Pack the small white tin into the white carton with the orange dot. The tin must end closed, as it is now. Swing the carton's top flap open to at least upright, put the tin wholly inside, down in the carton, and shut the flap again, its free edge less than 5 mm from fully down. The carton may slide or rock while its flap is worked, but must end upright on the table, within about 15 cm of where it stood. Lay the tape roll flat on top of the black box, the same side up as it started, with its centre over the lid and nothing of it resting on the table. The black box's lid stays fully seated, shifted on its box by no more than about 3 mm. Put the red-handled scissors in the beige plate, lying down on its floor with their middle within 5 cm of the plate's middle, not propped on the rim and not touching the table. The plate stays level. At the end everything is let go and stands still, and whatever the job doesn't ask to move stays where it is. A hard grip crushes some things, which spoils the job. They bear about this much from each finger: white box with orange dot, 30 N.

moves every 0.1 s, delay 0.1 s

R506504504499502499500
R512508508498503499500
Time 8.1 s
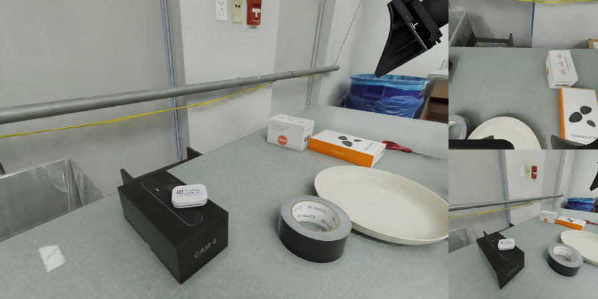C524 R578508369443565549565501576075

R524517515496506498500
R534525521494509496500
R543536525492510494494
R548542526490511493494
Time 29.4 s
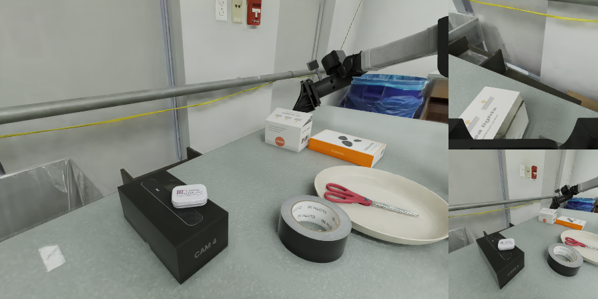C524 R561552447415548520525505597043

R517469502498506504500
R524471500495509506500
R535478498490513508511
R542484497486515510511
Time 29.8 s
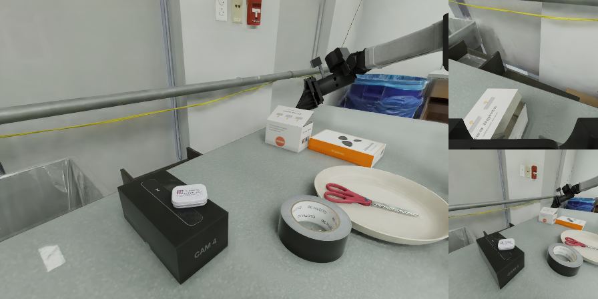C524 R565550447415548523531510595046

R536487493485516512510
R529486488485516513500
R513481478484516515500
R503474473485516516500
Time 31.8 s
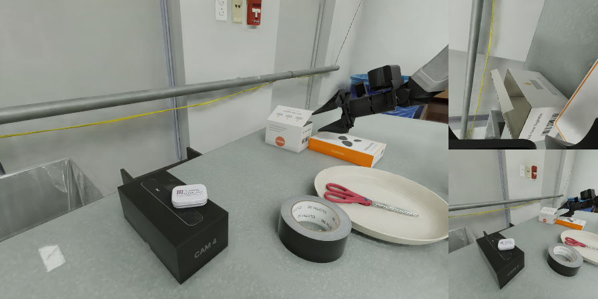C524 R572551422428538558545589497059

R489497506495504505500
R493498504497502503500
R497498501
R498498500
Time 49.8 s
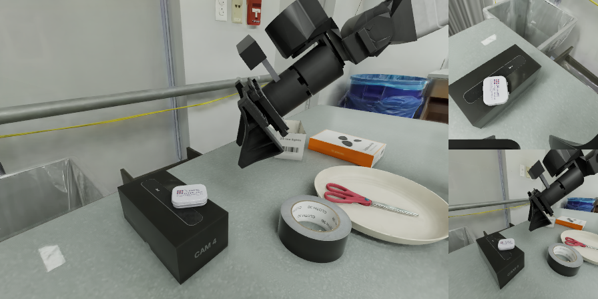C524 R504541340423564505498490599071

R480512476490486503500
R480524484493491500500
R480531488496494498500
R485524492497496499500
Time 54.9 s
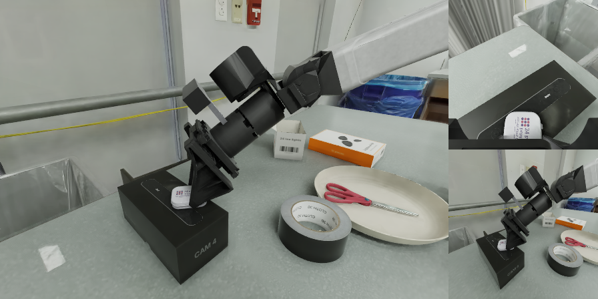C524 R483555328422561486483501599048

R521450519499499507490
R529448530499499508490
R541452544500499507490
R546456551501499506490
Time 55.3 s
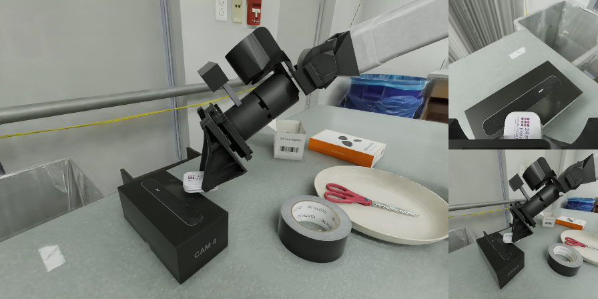C524 R490548333421559485483503599048

R549461551502498505490
R551463546502496504490
R553467542502496503490
R554471540502496501490
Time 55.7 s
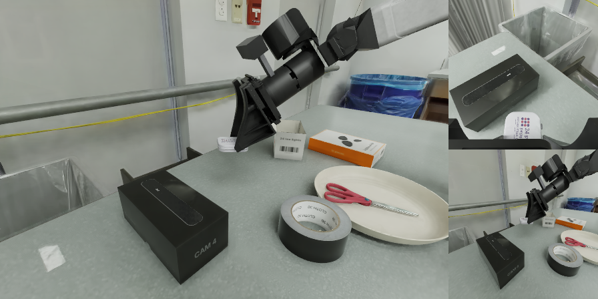C524 R504539352418557488487502599048

R555476540503498498490
R556481541503499496490
R557487540504501494490
R558491541505502493490
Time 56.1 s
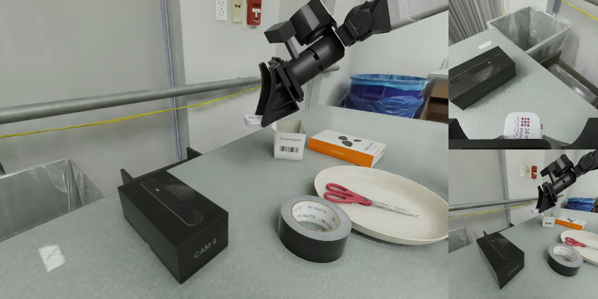C524 R519533369419558492490499600048

R558494542506504491490
R557495543507506490490
R555497545509508488490
R554496549511511487490
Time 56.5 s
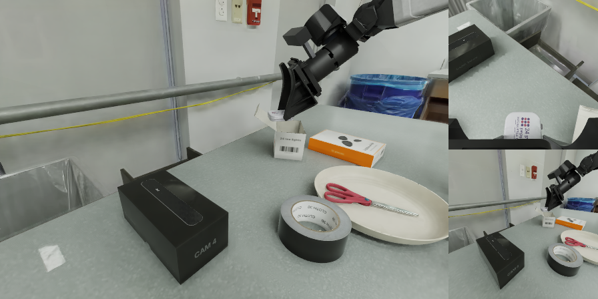C524 R536535385424565501498497600048

R552495553514512486490
R553498557514514485490
R551502554513514485490
R548507552512513485490
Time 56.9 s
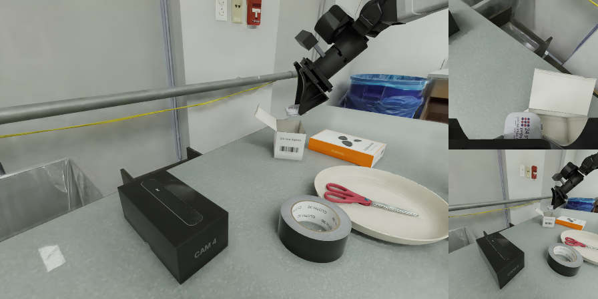C524 R550535402434573518510485598048

R540510540509510486490
R532510530506508488490
R521504517504504492490
R512499509503502495490
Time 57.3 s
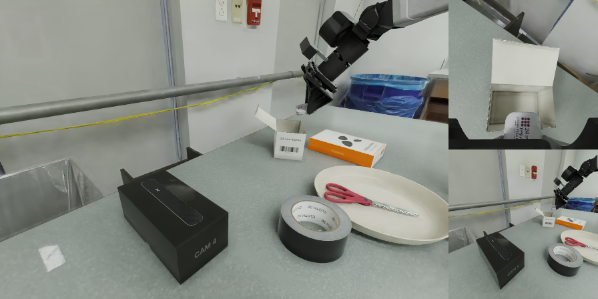C524 R561539414445578531519476595048

R507496505502500497490
R505496503
R505496503
R505498502
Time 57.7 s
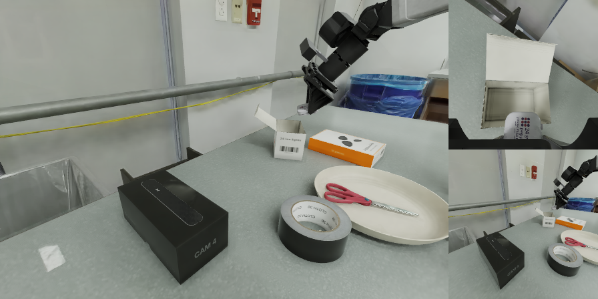C524 R562539415447578532519474595048

R505498502
R504499501
R502499501
hold
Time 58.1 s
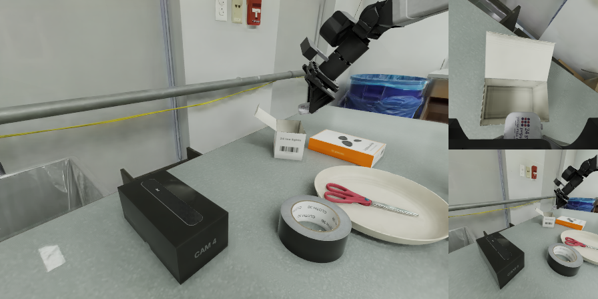C524 R563538416447579533518473595048

hold
hold
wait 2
R495503503499501499490
R491505506498502499490
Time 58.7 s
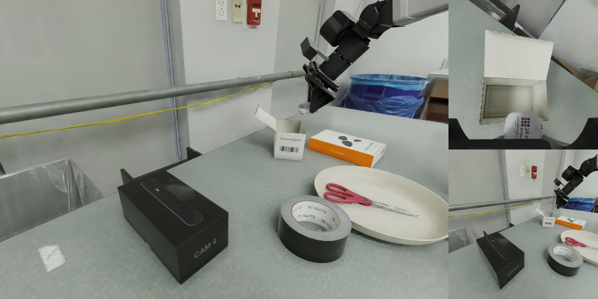C524 R563538416448579533519473594048

R484509511496504498490
R481513512494505497490
R479515510492505496490
R479517505491505495490
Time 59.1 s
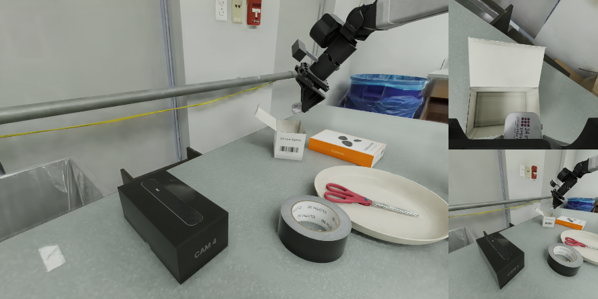C524 R559539423450580534521474594048

R484520500491505495490
R490523496491505495490
R497527492491504494490
R500529492492504494490
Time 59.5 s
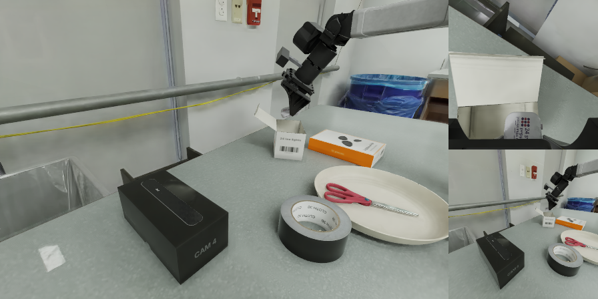C524 R553544426453583531524478595048

R500529492494503495490
R498527492495502496490
R497525493496502497490
R496526494496502497490
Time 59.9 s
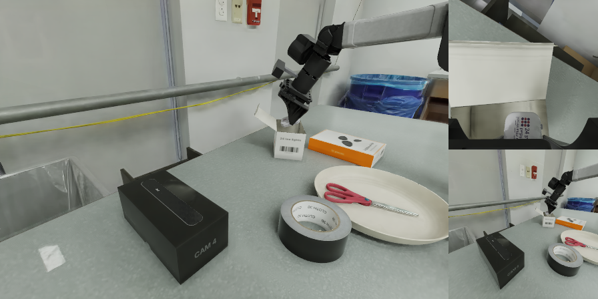C524 R553552426458587528525481595048

R496528495497502497490
R496529495497502497490
R495525496498501498490
R495523497498501498490
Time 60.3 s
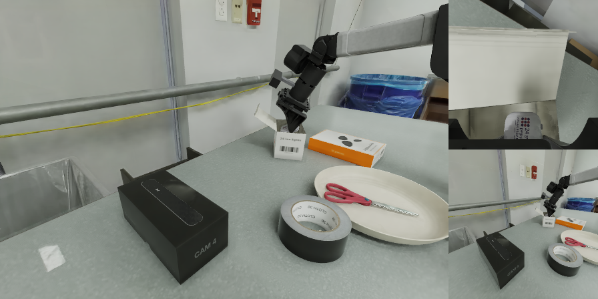C524 R553558425462589526526483595048

R495523497498501498490
R495524496498501498490
R494521497498502499490
R493517498
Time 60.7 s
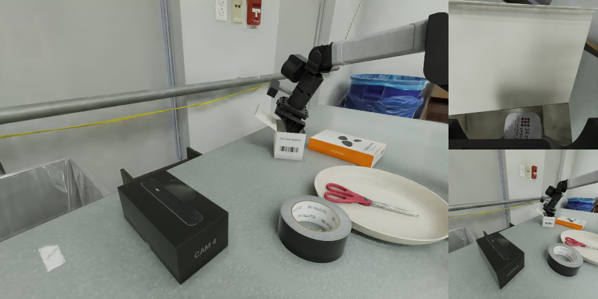C524 R554565424465590524525485596048

R493512499
R494510499
R495508498
R495507497
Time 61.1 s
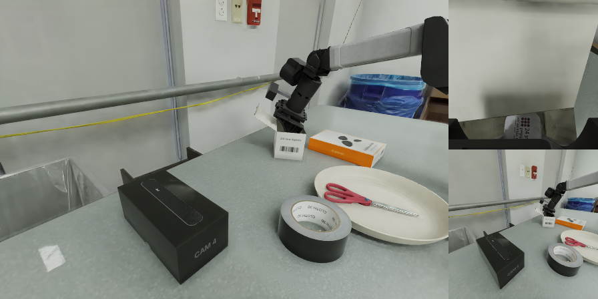C524 R553567425464590524526485595048

R495507497
R495507497
R496506497
R498506497
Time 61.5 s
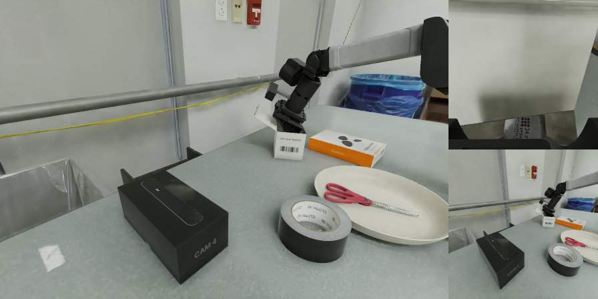C524 R552567425464590525527485595048

R500504497
R502503499
R502501499
hold
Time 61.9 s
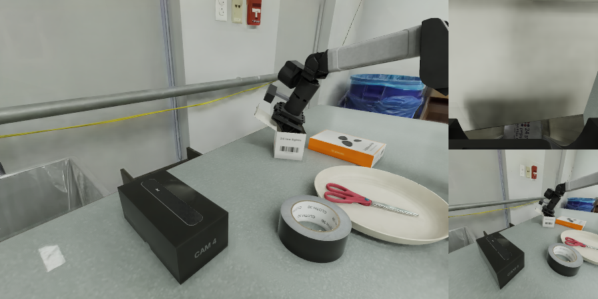C524 R552568424464590524527485595048

hold
hold
R500498501
R500498500500500499514
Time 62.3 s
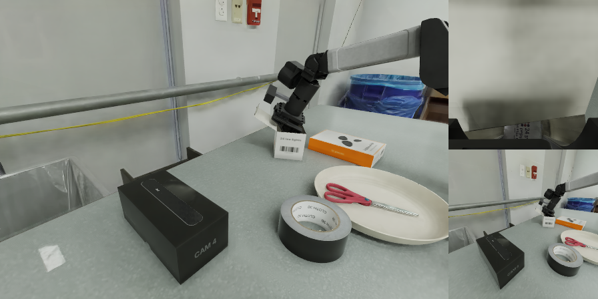C524 R552569424464590524527486595048

R501498501
R500497501500500499509
R500498500500500500493
R500491500500499501500
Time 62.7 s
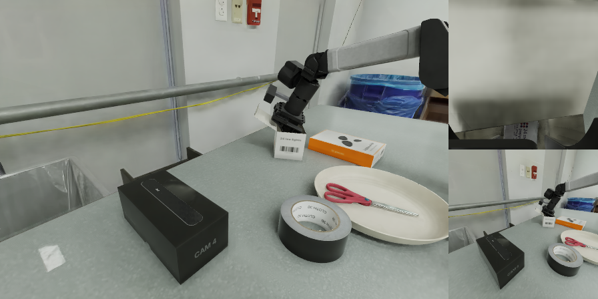C524 R552568424465590524527485595057

R500485500501499501500
R499478501502499502500
R498470503503498503500
R498461504504498505500
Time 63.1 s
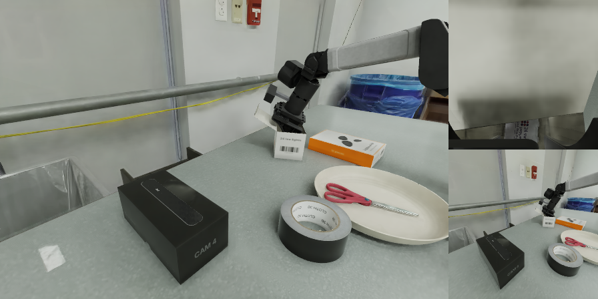C524 R552568424465591523527486595057

R498453504505498506500
R499446503506497507500
R498438502506496508500
R496434500507498510500
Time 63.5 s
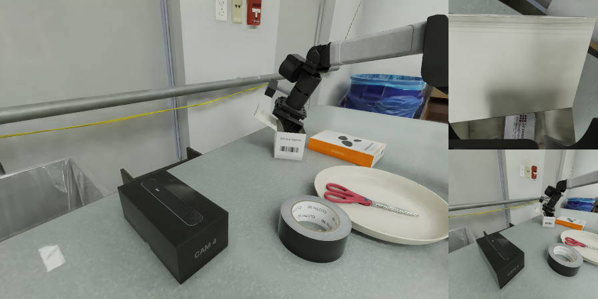C524 R552562424464590524526485595057

R496434498507500510500
R495442492508505511500
R494452485507511512500
R492463482506515512500
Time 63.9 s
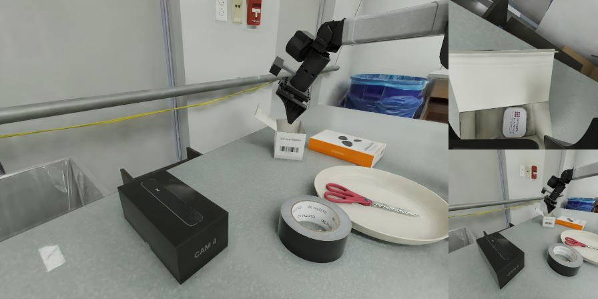C524 R552548423459586530529481594057

R486465485508517514500
R481467487510518515500
R483467489511520515500
R485468491512523516500
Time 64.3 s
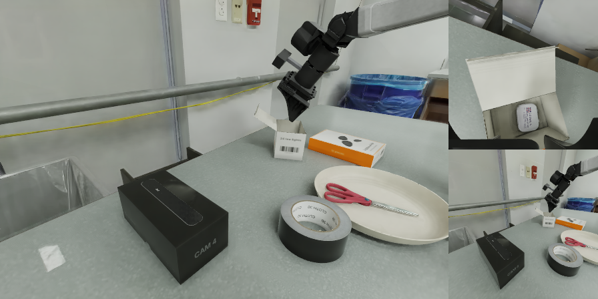C524 R551545415458582538544482588057

R486469492512524517500
R487472490512527518500
R486475489512528519500
R486478488513530520505
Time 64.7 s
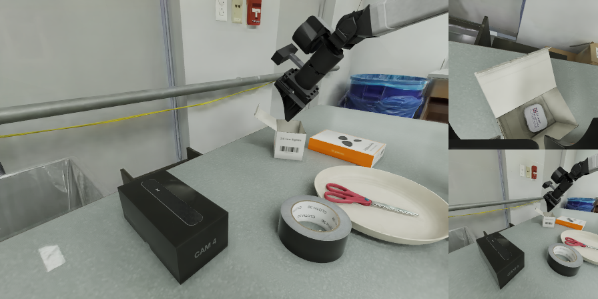C524 R548543409461575553563480575057

R486480488513531521505
R488480490513531520505
R490479492513530520500
R492479493513529520500
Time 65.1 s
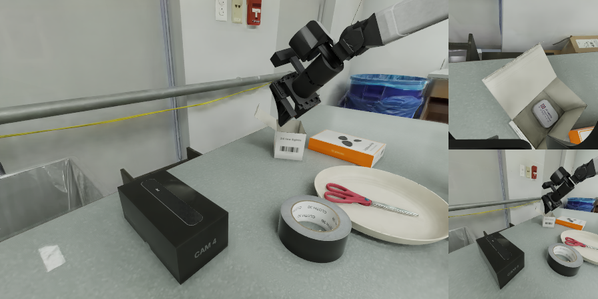C524 R543544402468566569582483554062

R494480492512528520500
R495481493511526518500
R496481493510524517500
R499483497508517513500
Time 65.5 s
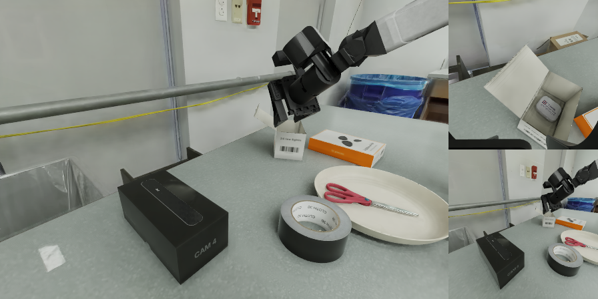C524 R541544398478557579593489534062

R502487501505511509500
R504490503504507506500
R503491503503504504500
R503492502502503503500
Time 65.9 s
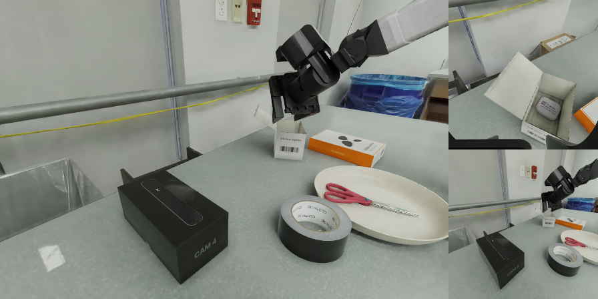C524 R540542397484550585598496521062

R502493502501502503500
R502494501501501503500
R501494500
R501494499
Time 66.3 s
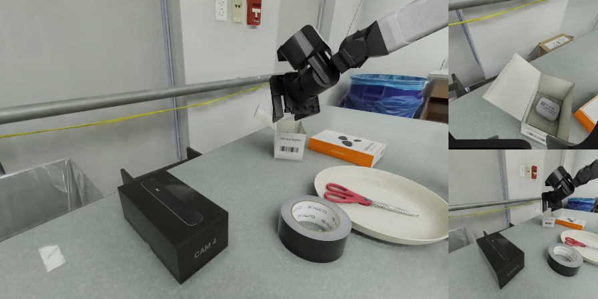C524 R540542397485550585598497520062

R499491500
R499491501
R499495501
hold
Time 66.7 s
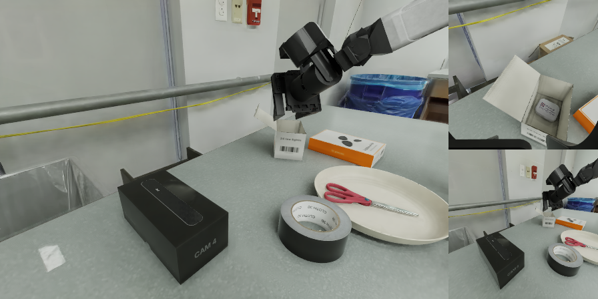C524 R540540397484549586598498519062

hold
R500502499
R500502500
R500502500
R500502500
R500502499
R500502499
R500502500
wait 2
R499502499
hold
R496503502501499494500
R493505505502498488500
R488507510503497481506
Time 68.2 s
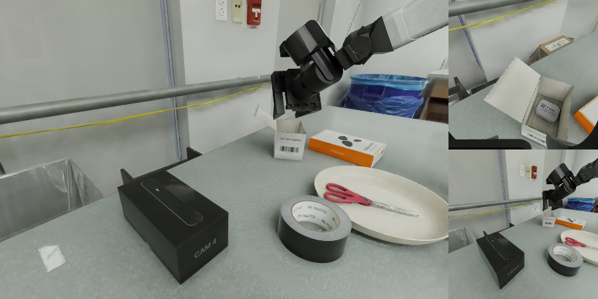C524 R540539398484548586598498520062

R486511511504496475506
R487515509504496470505
R490517508504495468500
R492516508504496467500
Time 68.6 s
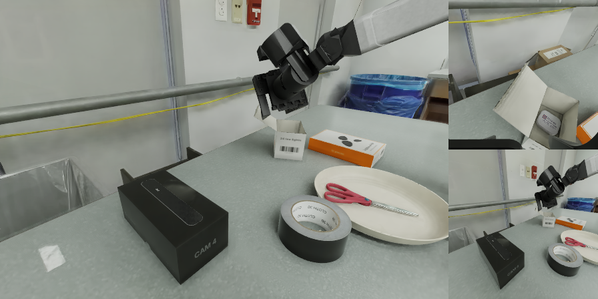C524 R533540402489547588595480523069

R494514509504496466500
R495513511504496467500
R497513511504496468500
R503512514503497474500
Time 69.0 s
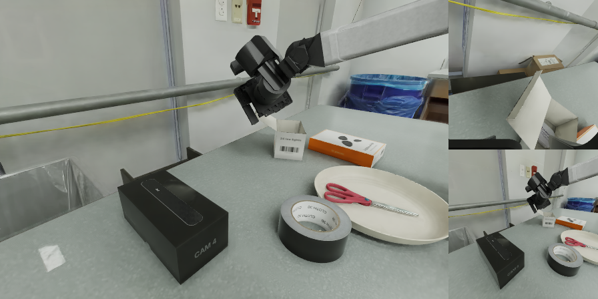C524 R527542406496544590586455526069

R507511517503497479500
R512509524502498485500
R512506531502498490500
R513504536502500497500
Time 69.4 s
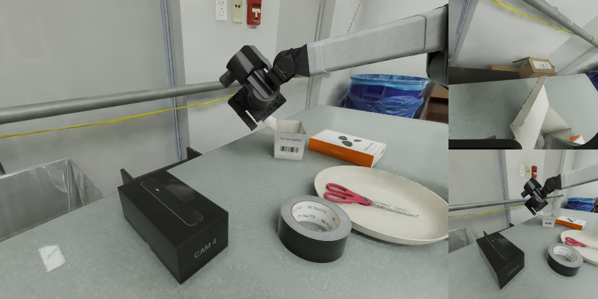C524 R527544410500543590575440529069

R511503536502500501500
R508501523501503509500
R506500510500505515500
R508497499499508520500
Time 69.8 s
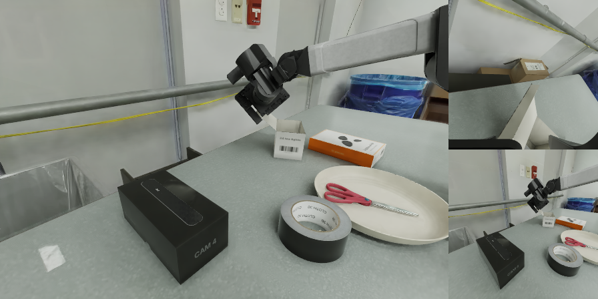C524 R533544420503541591577441524069

R509487495500510525500
R508475495502511530500
R507469495503512533500
R509472497504513533500
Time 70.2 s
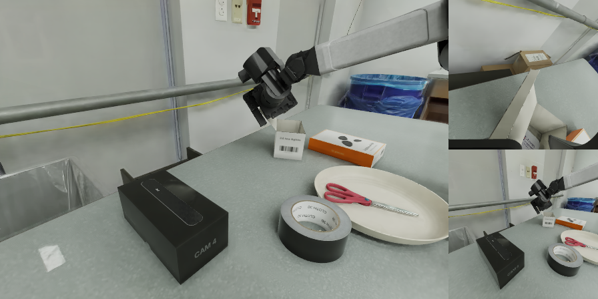C524 R537545417504544590587454518069

R511478499503513532500
R514486498503512530500
R516490497502511529500
R517491497502509524500
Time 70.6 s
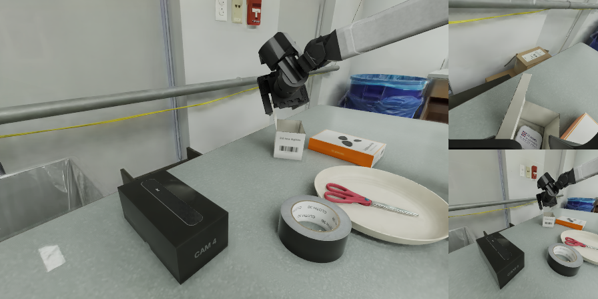C524 R543540416505543590597478505069

R516489498503506520500
R517489499503504515500
R519490498503502511500
R519493498503500508500
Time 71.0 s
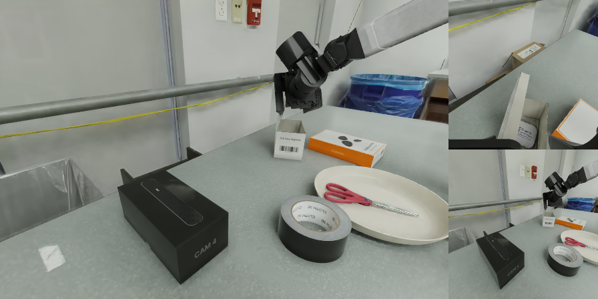C524 R551541414505544590600491498069

R520495498502500506500
R518499498502499505500
R517501499502499505500
R514506499502499504500
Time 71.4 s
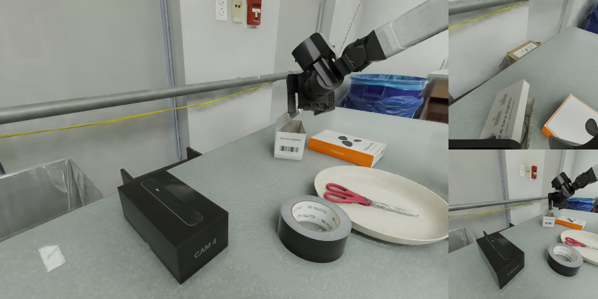C524 R559542412505544590600495497069

R511508500502499504500
R506511501502499504500
R503513502502498503500
R500511503503498503500
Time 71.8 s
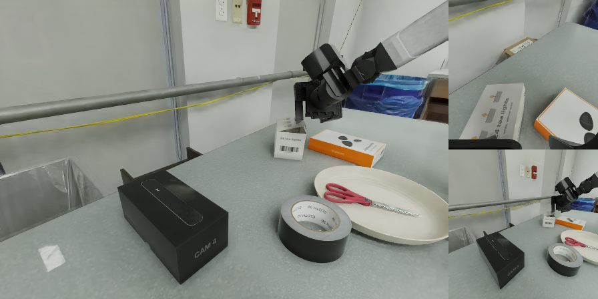C524 R563547411505544590600495497069

R499511503503499503500
R498512503502499503500
R499515503
R499514502
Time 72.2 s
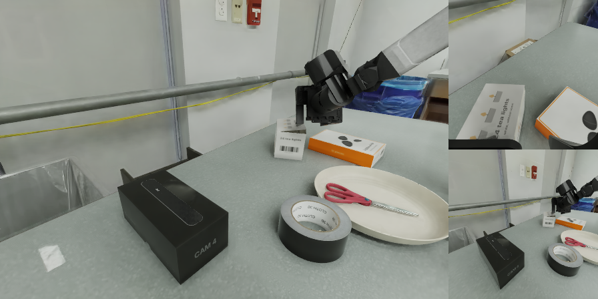C524 R563549411503542591600498497069

R500514501
R501514501
R501513500
R501513500
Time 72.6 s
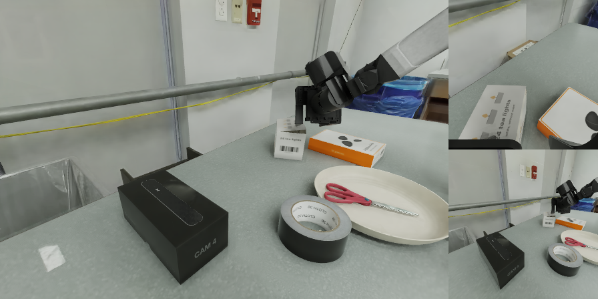C524 R563549412503541591600500497069

R502514500
R502512500
R502508500
R501504500
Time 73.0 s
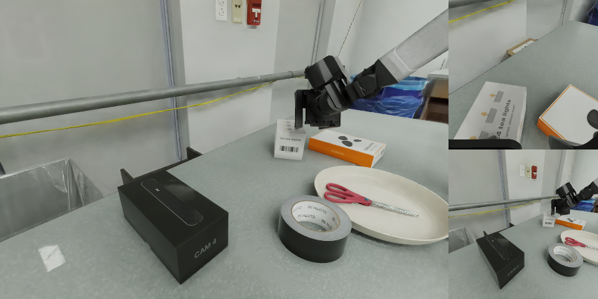C524 R563552412502541591600499498069

R501503499
R501503499
R501503499
R501503499
R501503499
R501503499
R501503499
R501503499
R501503499
R501503499
R501503499
R501502499
R501503499
R501502499
R501502499
R501502499
R500497501
R498491503
R497484504
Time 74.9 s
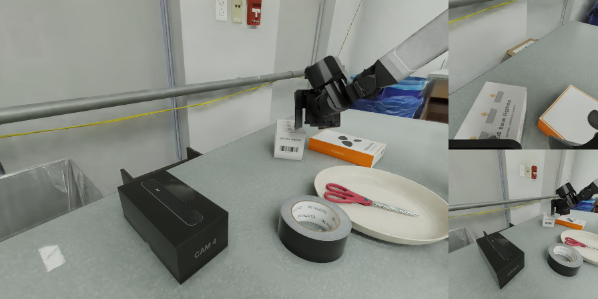C524 R563552412502541591600499498069

R496477506
R496465505
R496454505
R497444499503499503500
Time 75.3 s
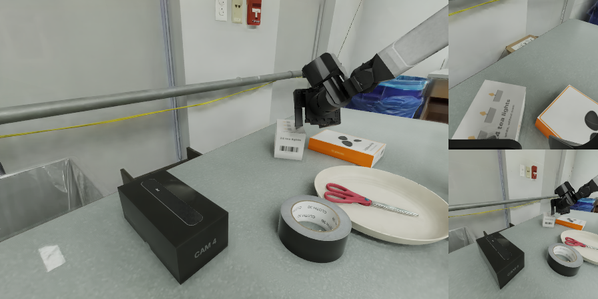C524 R563551412504545589600494499069

R497434494505498505500
R494436479505491506500
R490441468505485507500
R487456455504479507500
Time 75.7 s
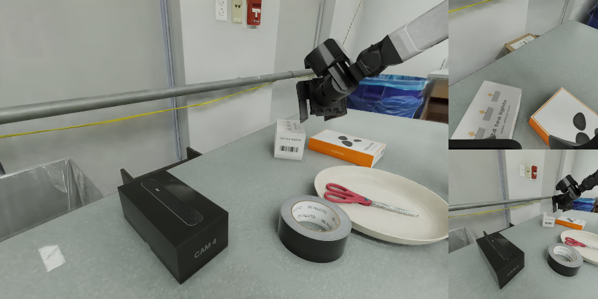C524 R566544409502548588600491503069

R482471448503475506500
R478477448503473506500
R476475450503472508500
R475470452504472510500
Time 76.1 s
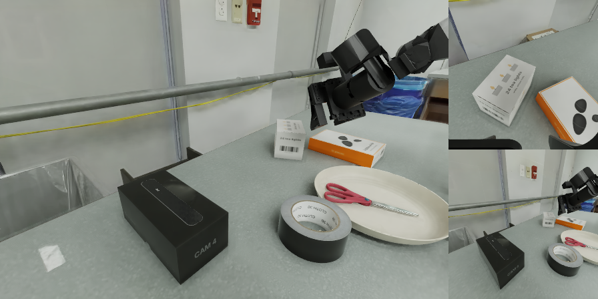C524 R566544393486553584596488524069

R474467452504472511500
R473467451504472511495
R474470450503472510495
R475472449503472510495
